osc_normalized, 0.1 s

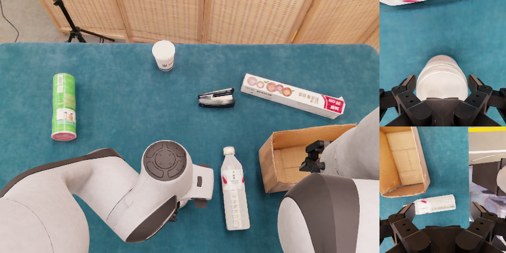R 325 -242 291, -3 0 -100, -100 0 3, 85. L 343 16 62, 0 0 -100, -100 3 0, 85. Camera 228 -32 819, 38 3 -93, 6 -100 -1

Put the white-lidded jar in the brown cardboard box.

[0.000, 0.000, 0.000, 0.000, 0.000, 0.000, -1.00, 0.001, -0.001, 0.061, -0.001, -0.004, 0.001, -0.99]
